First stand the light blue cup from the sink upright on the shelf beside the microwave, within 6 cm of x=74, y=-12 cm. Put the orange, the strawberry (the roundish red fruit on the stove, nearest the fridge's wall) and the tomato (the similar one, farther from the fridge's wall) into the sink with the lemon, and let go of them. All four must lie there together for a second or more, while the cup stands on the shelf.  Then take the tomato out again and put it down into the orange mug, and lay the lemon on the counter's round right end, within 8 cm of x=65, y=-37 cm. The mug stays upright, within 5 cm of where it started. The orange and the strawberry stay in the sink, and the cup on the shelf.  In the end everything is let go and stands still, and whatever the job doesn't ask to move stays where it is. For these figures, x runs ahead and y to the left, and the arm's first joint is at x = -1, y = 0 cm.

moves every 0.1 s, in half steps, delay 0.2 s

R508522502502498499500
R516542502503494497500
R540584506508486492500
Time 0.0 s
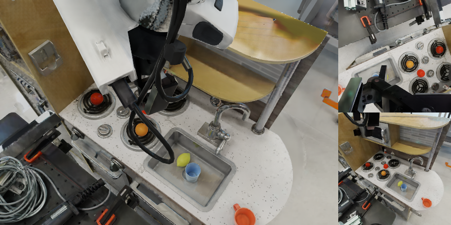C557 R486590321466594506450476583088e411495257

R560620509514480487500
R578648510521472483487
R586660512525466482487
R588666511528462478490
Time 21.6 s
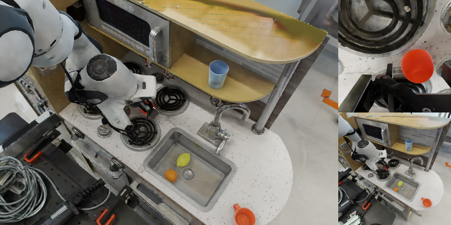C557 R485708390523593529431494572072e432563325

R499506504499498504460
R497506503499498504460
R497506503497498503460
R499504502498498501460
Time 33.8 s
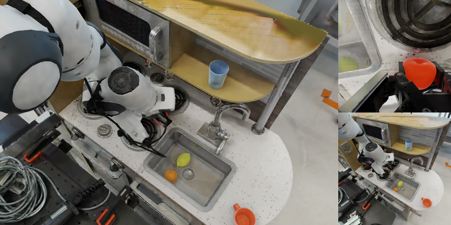C557 R497709380521594529430494571042e445561317

R531456444495496503460
R549452405490492506490
R571470370481486510490
R584488346476482514490
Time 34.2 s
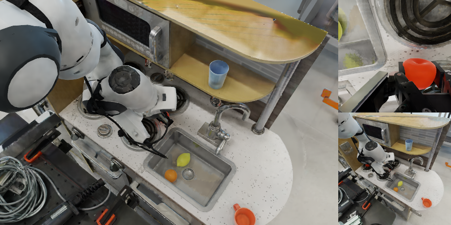C557 R500705376520594527430494571042e446557316

R591516348473478516490
R593540359471476515490
R595568382474476514490
R602592403476478512490
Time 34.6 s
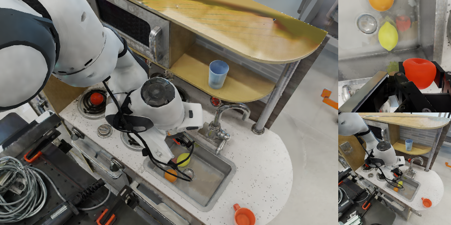C557 R514704351510598515426497567042e449553311

R595602436484480506490
R587608459489484501490
R563600488496488499490
R546588508501490498490
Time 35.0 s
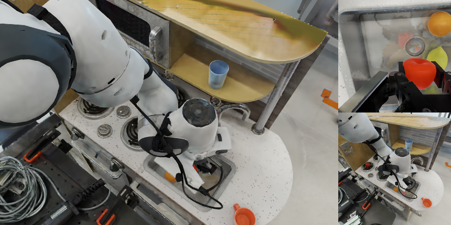C557 R525713334502600504422499563042e454560309

R530570520503490497490
R521556524503490497490
R516540525503492497490
R514530524505492497490
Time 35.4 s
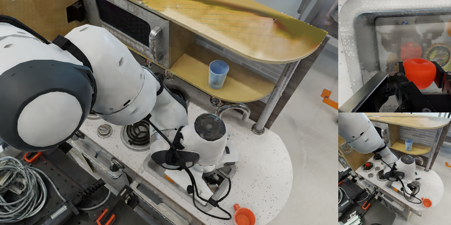C557 R528722331501600502421500562042e457569309

R514522524505492497490e511528490
R515520522505492497490
R515518522505494497490
R512518524505496497490
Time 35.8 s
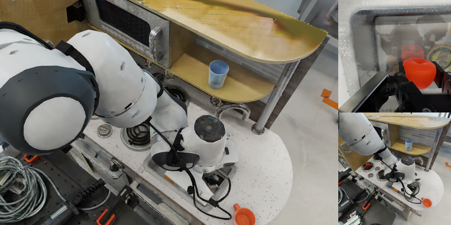C557 R529723331501600501420500560042e457571308

R511518521505496497490
R511514515503496497490
R508510508
R507504504
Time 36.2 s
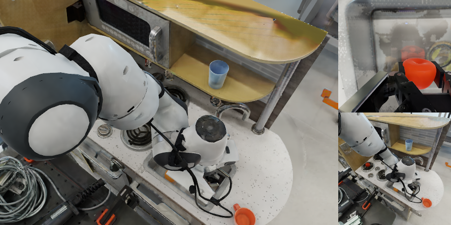C557 R529725334501600503420499560042e458573308

R504504501
hold
R501502498
R499502496
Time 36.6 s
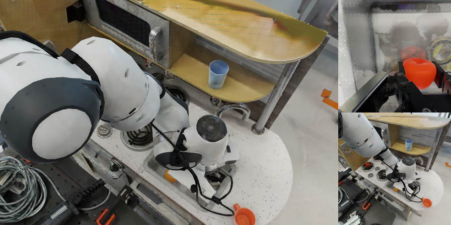C557 R530725334502600504419499559042e458574308

R499502496
R499502496
R497502495
R497502495
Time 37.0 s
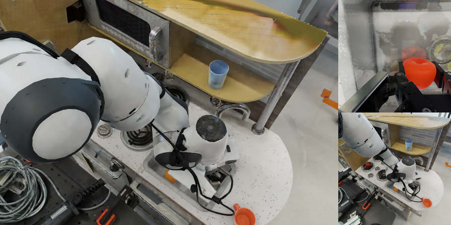C557 R531725334503600504419500559042e458574308

R497502495500500500516
R497502495500500500516
R497502495500500500516
R497500497500500500509
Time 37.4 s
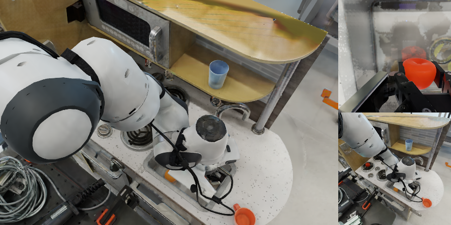C557 R530725334503600504419500559049e458574308

R498472499502498501500
R497448503502494501500
R474414512506484502500
R448384517507476504500
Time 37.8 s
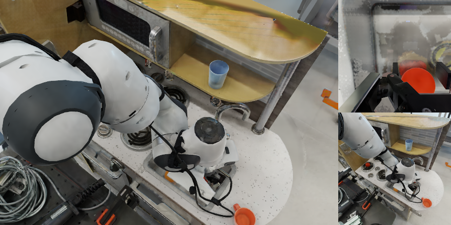C557 R531726334503600504418501558058e458573307

R399378531511462505500
R359380542514450508500
R326400548516440508514
R310420548516432508514
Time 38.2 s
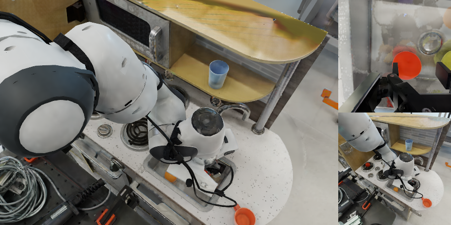C557 R525715341503599510410498543058e458563306

R307438543517426506511
R312450540517422505500
R320456542519420505500
R327458544519418505500
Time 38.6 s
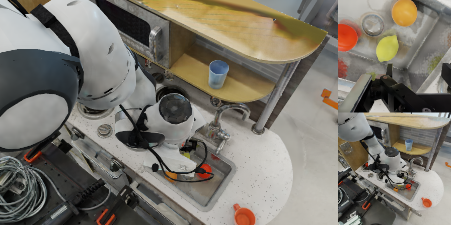C557 R498707353494598521401493508072e458551302

R334456550520418503500
R341452556518418503500
R350442566518420503500
R359432575516422502500e479460503
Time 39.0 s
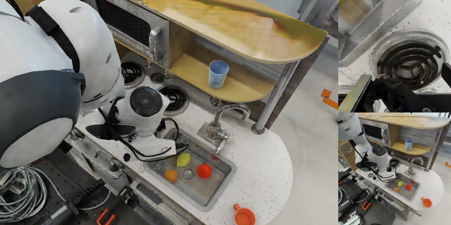C557 R474703365482594528406492466072e459547298

R376420586514428504500
R392410590511432505500
R413436579507444504500
R427464574503456503500
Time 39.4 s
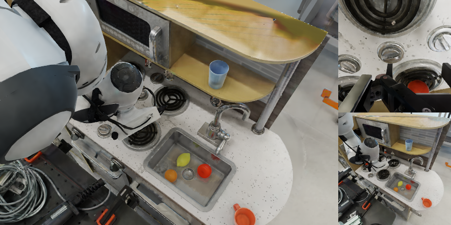C557 R455694382471591530425499434072e458545299

R446500548499468502500
R459526524498478501500
R476532504495486503500
R488530491493492502500
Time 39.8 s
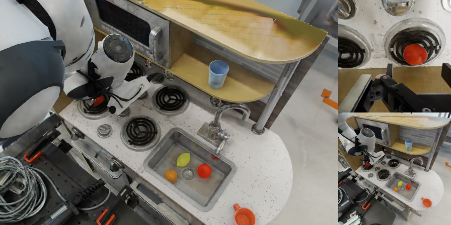C557 R446689393466589530438503422072e455544302

R497522487493494502500
R499512487491494502500
R497508487491496502500
R498506485491496502500
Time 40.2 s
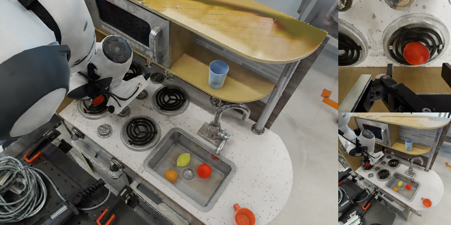C557 R445692394465589529440503420072e455547303

R497506487494496500500
R496502491
R498498493
R499496496
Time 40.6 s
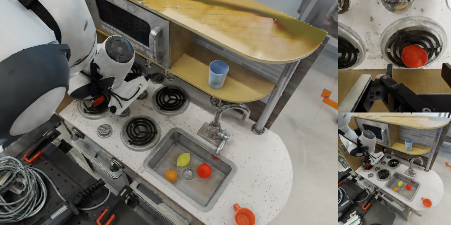C557 R444693393464589527441500419072e454547304

R501494496
R501494496
R501494498
R499496498
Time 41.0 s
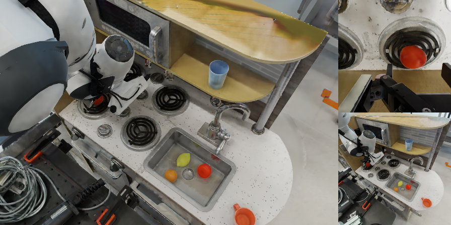C557 R444693392464590526442500419072e454547304

R497498497
R497500495
R497500495
R497500495
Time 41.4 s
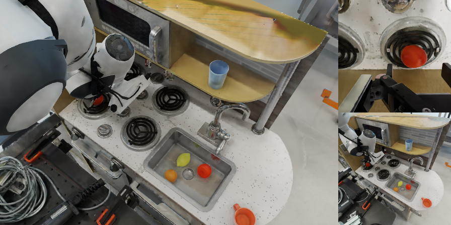C557 R444692393464590526442500419072e454547304

R497500495
hold
hold
hold
hold
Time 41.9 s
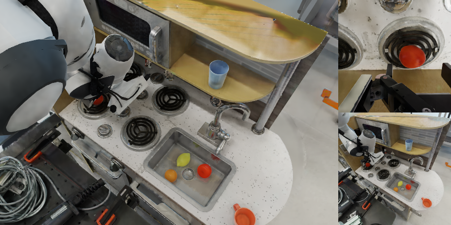C557 R444693392464590525442499419072e453547304

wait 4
R495520511
R487538517
R481556524
R475570531
R481570534
R487566536
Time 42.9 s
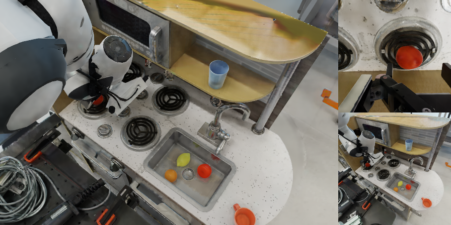C557 R441695392463590524442498418072e453548306

R494556530
R499546527
R502534523
R505528522
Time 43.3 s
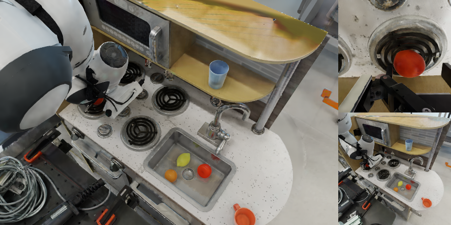C557 R439702393463590524442498419072e453553309

R505522520
R505522520
R505520520502502499460
R503520519502502499460
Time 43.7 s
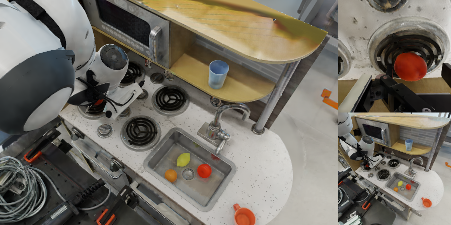C557 R439702393463590524442498419072e453555309

R502520517502502499460
R501516513502500499460
R500510506501500498460
R501506504500500500460
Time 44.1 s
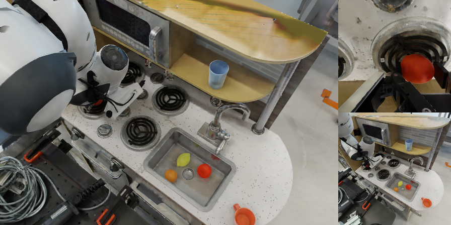C557 R439704395464590525441499419044e453556310

R507490498498504499460
R513474489498508499460
R541460455494520498460
R565448418488528497490
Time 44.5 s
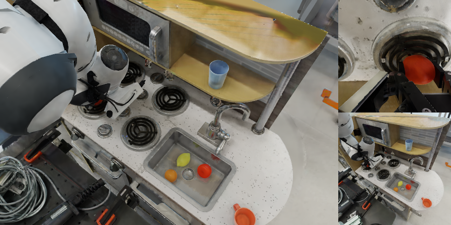C557 R440704395465590526440499420042e453556309

R591440375483542495490
R607438342478552496490
R611440327474562495490
R609444322472566497490
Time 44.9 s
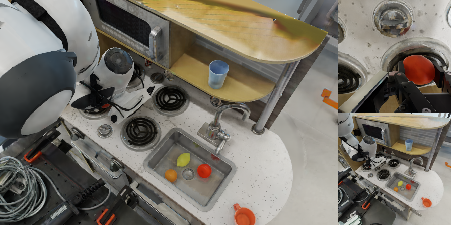C557 R452701386472592527427498431042e454550305

R607452327472570495490
R606460338472574495490
R612472349472576495490
R615482359470578494490
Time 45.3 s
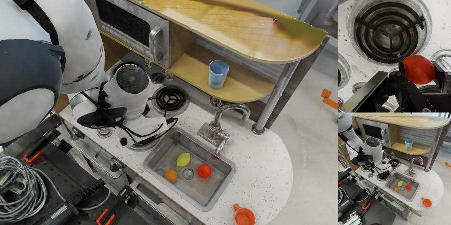C557 R473698363484596522408494460042e455541299

R622496373472576495490
R623506385474574497490e485500519
R623522400477568500490
R630538408479564501490
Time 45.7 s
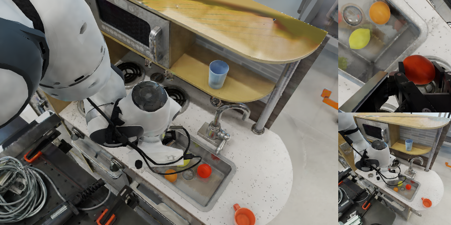C557 R495698343497599512400497498042e453539300

R627572417483556502490
R621602426485550502490
R583620449490534506490
R550630468494520507490
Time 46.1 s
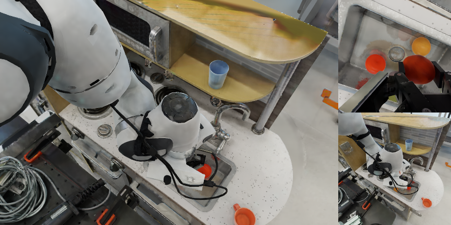C557 R516703330503600502404502527042e455546302

R518612488498512508490
R499592498502508509490
R492564498502508509490
R488544497504506509490
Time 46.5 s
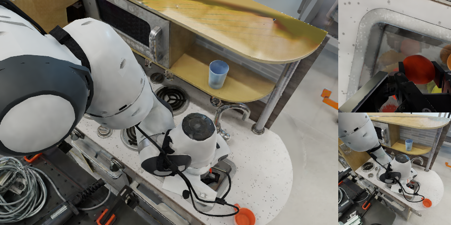C557 R523719326503600498406504533042e459561305

R486526496504506509490
R485514494504506509490
R485508494504508509490
R483506494504508509490
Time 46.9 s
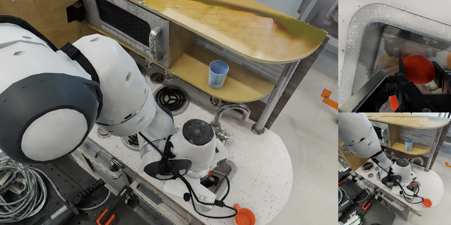C557 R524724326503600498406504533042e459567305

R484506492504508509490
R482506491504506509490
R482506491504506509490
R485504496502504507490
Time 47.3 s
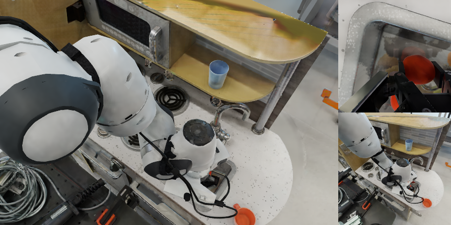C557 R523724326503600498406503535042e460567305

R490500497
R494498500e506494493
R495496503
R498496501
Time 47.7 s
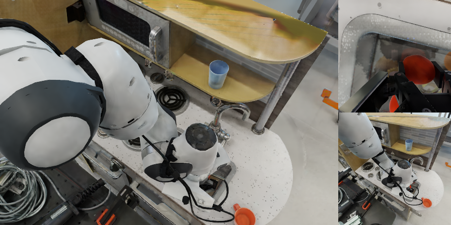C557 R522725325500600499407500537042e461567304

R502494499
R503494497
R503494497
R502494499
